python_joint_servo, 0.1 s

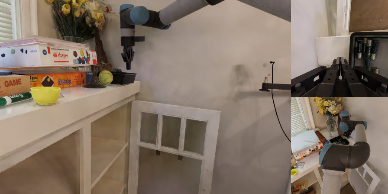R joints -239 -29 39 -105 -97 139, 537 -706 86, -6 -15 -99, 32 93 -16, 1. Camera 458 325 103, -2 -98 -18, -100 1 6
arm.servo_j([-4.178, -0.512, 0.672, -1.830, -1.699, 2.430])
arm.gripper.move(0.001)

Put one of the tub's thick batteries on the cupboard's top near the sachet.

arm.servo_j([-4.185, -0.550, 0.695, -1.806, -1.678, 2.423])
arm.gripper.move(0.000)
